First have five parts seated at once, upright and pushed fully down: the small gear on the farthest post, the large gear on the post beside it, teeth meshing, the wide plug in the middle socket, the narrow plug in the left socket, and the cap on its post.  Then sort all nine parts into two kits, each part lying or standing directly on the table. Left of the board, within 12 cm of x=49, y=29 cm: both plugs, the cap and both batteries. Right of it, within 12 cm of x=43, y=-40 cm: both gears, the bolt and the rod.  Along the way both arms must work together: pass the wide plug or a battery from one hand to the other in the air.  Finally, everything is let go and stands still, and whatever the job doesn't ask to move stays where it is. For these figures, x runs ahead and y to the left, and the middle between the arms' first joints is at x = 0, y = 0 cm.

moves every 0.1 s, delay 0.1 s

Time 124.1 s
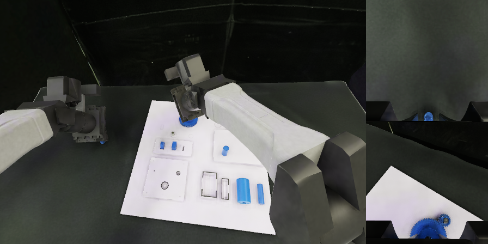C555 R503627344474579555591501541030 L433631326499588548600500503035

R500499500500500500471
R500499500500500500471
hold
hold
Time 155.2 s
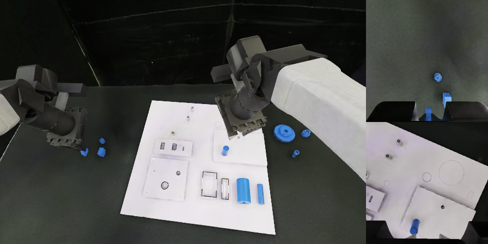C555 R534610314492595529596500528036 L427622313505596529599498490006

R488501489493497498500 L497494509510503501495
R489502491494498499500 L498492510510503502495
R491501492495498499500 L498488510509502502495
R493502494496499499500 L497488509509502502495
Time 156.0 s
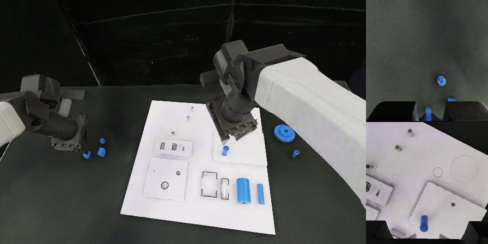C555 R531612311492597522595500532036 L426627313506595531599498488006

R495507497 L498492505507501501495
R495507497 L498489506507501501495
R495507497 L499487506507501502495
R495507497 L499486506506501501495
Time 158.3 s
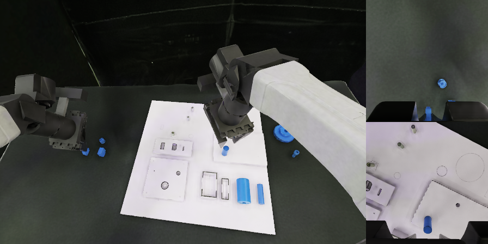C555 R529614310492598520595501532036 L426625315505593537599500486006

R500514501 L501507500
R499512502 L501507501
R499511504 L501506502
R499509503 L501505503
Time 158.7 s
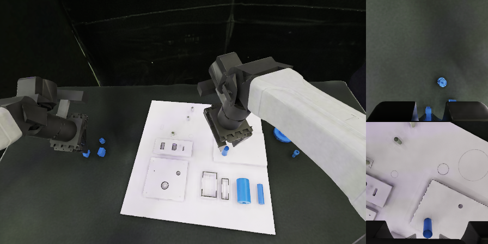C555 R529618310492598519595501532036 L426627314505593536599499486006

R499508503 L501506503
R499508503 L501507503
R499508503 L501506503
R499508503 L501505502
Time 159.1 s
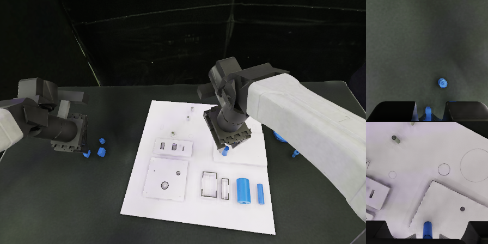C555 R529620310492598520595501532036 L426627314505593537599500486006

R499507502 L501505502
R499505502 L501505502
R500504501 L501505501
R500503501 L501505501
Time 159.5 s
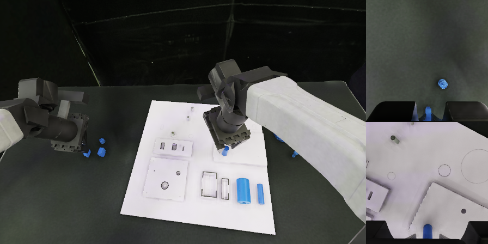C555 R529622310492598521595501532036 L426627315505593537599500486006

R500502501 L501505500
R500502500 L501505500
L501505499
L501505499
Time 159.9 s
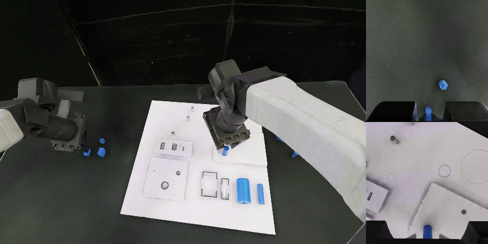C555 R529622310492598521595501532036 L426627315505592538599500486006

L501504499
L500504499
L500503499
hold
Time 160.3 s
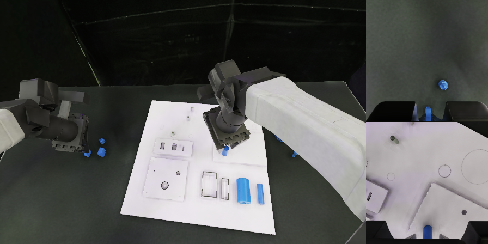C555 R529622311492598521595501532036 L426628315505593537599500486006

hold
hold
hold
R500500500500500500463 L500500500500500500522
R500500500500500500463 L500499500500500500522
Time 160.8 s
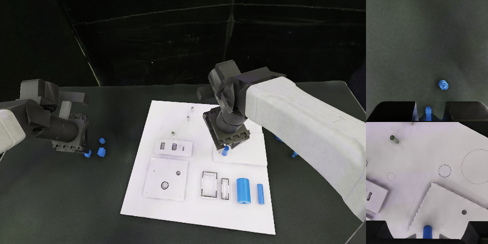C555 R529622310492598520595501532029 L426628315505593537599500486007

R500500500500500500478 L500500500500500500520
R500500500500500500487
R501500500500500499487
R501500500500500499487
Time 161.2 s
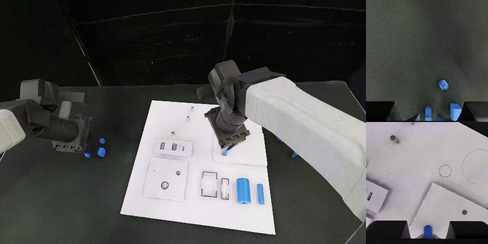C555 R529622310492598520595501532013 L426628315505593537599500486027

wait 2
R501495500 L500491500
R501489500 L500482500
R501484500 L500471499
R501479500 L500462499
R501472500 L508457496
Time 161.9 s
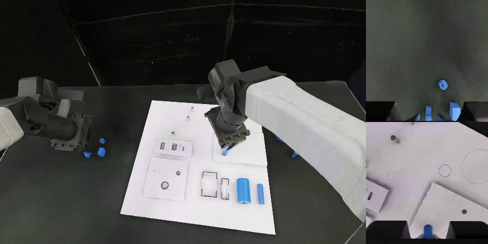C555 R529621310492598520595501532013 L426626315505593537599500486027

R502469499 L516456491
R506468499500502500490 L529464484
R511469498 L541468481
R514472495498503499490 L541471482
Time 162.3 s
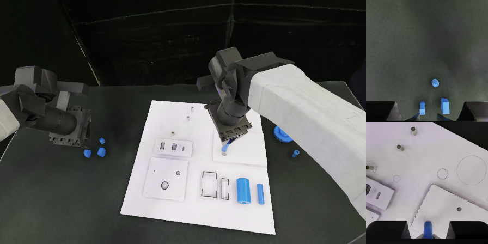C555 R528615312491597522595501532013 L431620315507593536599499485027

R520476495498505499490 L540478479
R526479497499507499490 L536485478500496501500
R531482497499508499490 L536488479500495501500
R525481497500507500490 L527486485502495501500
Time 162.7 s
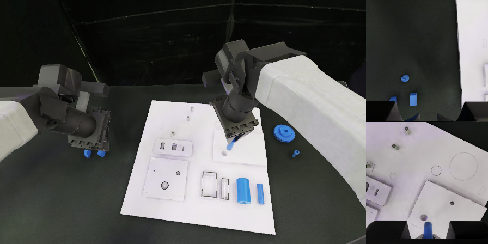C555 R532612311493598520596501529013 L445617310509593535598497482027

R528481497501507500490 L528483489504495501500
R532480497502508500490 L530482490505495501500
R538480496502510500490 L535482490506495501500
R533480495502509500490 L529482494506496501500
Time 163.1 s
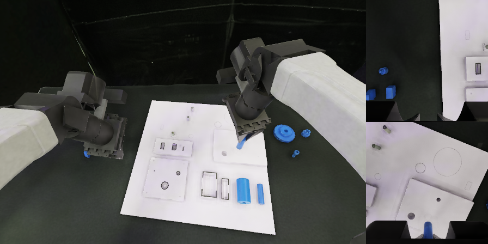C555 R540612312494598519598501522013 L456618305508594533599497483027

R533479496503509500490 L530483494506495501518
R532478495503509500490 L530483495507494501518
R536478495503510500490 L534483492507494501509
R530479495503508500490 L529483494507496500500
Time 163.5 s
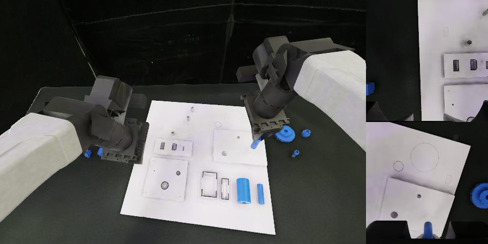C555 R550612312496598518599501513013 L467618301507594533599498483046

R533479495503509500490 L530482494507496499500
R533480495503509500490 L530482495507495499500
R536479495503510500490 L535482494507494500500
R530479494503508500490 L530482495506495500500
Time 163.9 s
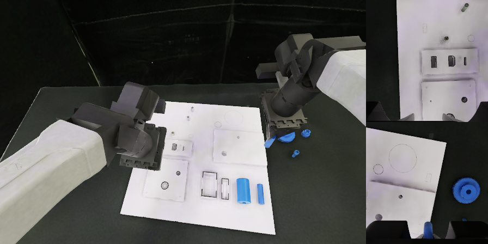C555 R559611313498598519600501504013 L478618297507594533599499483044

R531479494503508500490 L532483496506496499500
R531479494503508499490 L532483497506495499500
R535478495503509499490 L537484496506495499500
R529478495503507499490 L530486497505495500500
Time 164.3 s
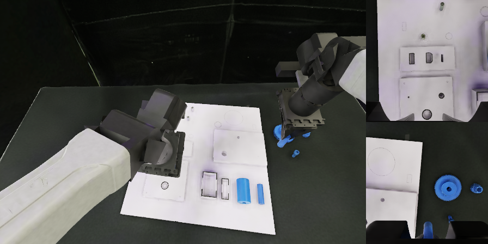C555 R569611312500598519600501495013 L489617294508593536599499483044

R531478495503508499490 L532491495503496500500
R532478497503508499490 L531495494501495501500
R536478498503509499490 L535496491501495502500
R530479499503507499490 L526495490500495502500
